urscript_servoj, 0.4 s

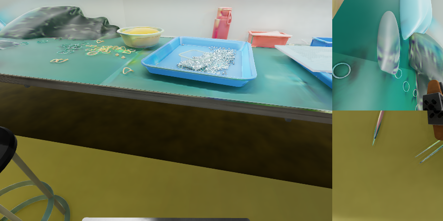R joints 101 -97 75 6 -20 -89 -26, 160 -775 6, -3 14 -99, 89 45 4, 22, tips -97 -80 142, -85 -98 140, -62 -116 140, -38 -90 41, -19 -109 34. L joints -152 18 -69 94 -35 -26 134, 792 655 989, 58 5 -81, 63 60 49, 48, tips -95 74 149, -102 123 152, -77 141 150, -38 91 41, -19 109 34. Torso joints 13. Base. Camera 93 2 983, 81 0 -59, 0 -100 0
servoj([1.7688, -1.6889, 1.3093, 0.1114, -0.3458, -1.5556, -0.4620]) # right
rq_move(218) # right
set_thumb([-0.097, -0.080, 0.142]) # right
set_index([-0.085, -0.098, 0.140]) # right
set_middle([-0.062, -0.116, 0.140]) # right
set_ring([-0.038, -0.090, 0.041]) # right
set_little([-0.019, -0.109, 0.034]) # right
servoj([-2.6467, 0.3071, -1.2033, 1.6440, -0.6128, -0.4583, 2.3343]) # left
rq_move(173) # left
set_thumb([-0.095, 0.074, 0.149]) # left
set_index([-0.102, 0.123, 0.152]) # left
set_middle([-0.077, 0.141, 0.150]) # left
set_ring([-0.038, 0.091, 0.041]) # left
set_little([-0.019, 0.109, 0.034]) # left
set_torso([0.013])
set_base([0.000, 0.000, 0.0000])

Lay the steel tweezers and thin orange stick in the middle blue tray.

servoj([1.8172, -1.6912, 1.2773, 0.0427, -0.3815, -1.5233, -0.4795]) # right
rq_move(220) # right
set_thumb([-0.097, -0.080, 0.143]) # right
set_middle([-0.061, -0.115, 0.140]) # right
set_ring([-0.038, -0.091, 0.042]) # right
rq_move(175) # left
set_thumb([-0.096, 0.073, 0.150]) # left
set_index([-0.101, 0.123, 0.152]) # left
set_middle([-0.077, 0.140, 0.150]) # left
set_ring([-0.037, 0.091, 0.042]) # left
set_base([0.000, 0.000, -0.0002])
